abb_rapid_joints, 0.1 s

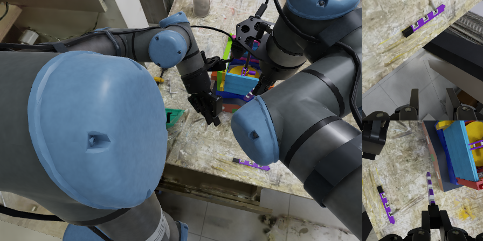R joints -46 -81 -117 -62 88 -27, 425 -52 364, 16 9 -98, 93 -35 12, 11. L joints -84 -107 -113 -86 68 40, 375 63 207, -51 -43 -74, -29 -73 62, 28. Camera 91 7 885, 36 21 -91, 23 -96 -13
T_ROB_R: MoveAbsJ [-46.5,-81.2,-117.0,-61.9,87.9,-26.8], vmax, fine, tool0;
T_ROB_R: g_MoveTo 11.4;
T_ROB_L: MoveAbsJ [-84.4,-106.8,-113.4,-86.1,67.8,40.5], vmax, fine, tool0;
T_ROB_L: g_MoveTo 27.8;

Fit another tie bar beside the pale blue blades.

T_ROB_R: MoveAbsJ [-48.5,-83.1,-113.4,-65.4,88.6,-22.2], vmax, fine, tool0;
T_ROB_R: g_MoveTo 0.1;
T_ROB_L: MoveAbsJ [-84.6,-105.1,-116.7,-81.3,66.8,45.4], vmax, fine, tool0;
T_ROB_L: g_MoveTo 28.2;
